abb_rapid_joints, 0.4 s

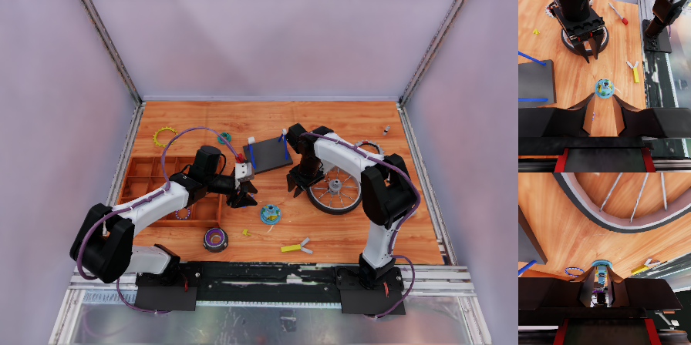R joints 32 107 80 -64 -3 86, 263 -88 71, -4 4 -100, -80 -59 1, 24. L joints -29 75 39 -3 50 28, 215 45 128, 5 -91 -40, -99 -9 8, 38. Camera -181 8 936, 51 3 -86, 2 -100 -2
T_ROB_R: MoveAbsJ [32.2,107.0,80.4,-63.8,-2.6,85.7], vmax, fine, tool0;
T_ROB_R: g_MoveTo 24.0;
T_ROB_L: MoveAbsJ [-29.2,75.1,38.7,-3.1,50.3,28.0], vmax, fine, tool0;
T_ROB_L: g_MoveTo 38.1;

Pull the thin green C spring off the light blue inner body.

T_ROB_R: MoveAbsJ [31.8,106.6,81.6,-66.3,-3.2,85.9], vmax, fine, tool0;
T_ROB_R: g_MoveTo 23.8;
T_ROB_L: MoveAbsJ [-34.7,91.1,54.4,-19.0,58.2,50.7], vmax, fine, tool0;
T_ROB_L: g_MoveTo 36.8;
